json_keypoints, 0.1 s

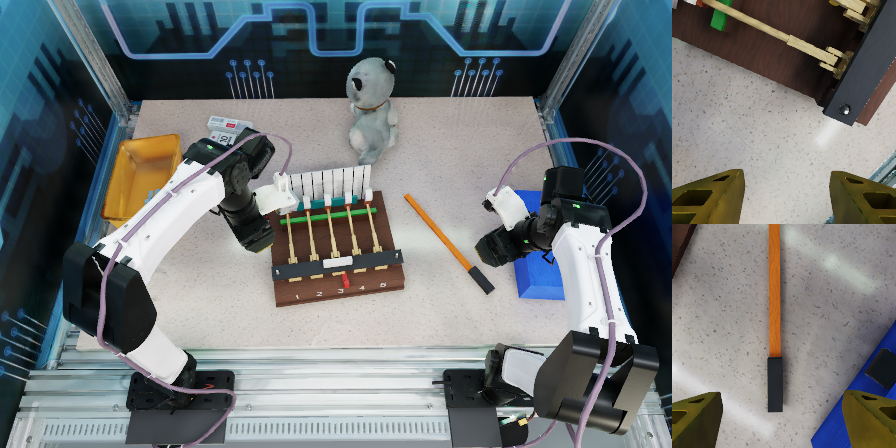R 250 -311 150, 36 23 -90, 54 -84 0, 60. L 262 162 165, 5 -8 -100, -85 -53 0, 41. Camera -173 7 956, 50 0 -87, -1 -100 0
{"right": {"points": [206.7, -338.7, 258.5, 228.4, -277.2, 150.1, 271.4, -344.4, 150.0]}, "left": {"points": [256.6, 171.7, 284.8, 236.4, 145.3, 165.5, 288.3, 177.9, 165.3]}}

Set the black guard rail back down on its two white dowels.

{"right": {"points": [206.9, -338.7, 258.6, 228.6, -277.3, 150.3, 271.6, -344.5, 150.1]}, "left": {"points": [247.9, 189.8, 290.6, 228.9, 161.1, 171.6, 281.1, 194.5, 171.3]}}
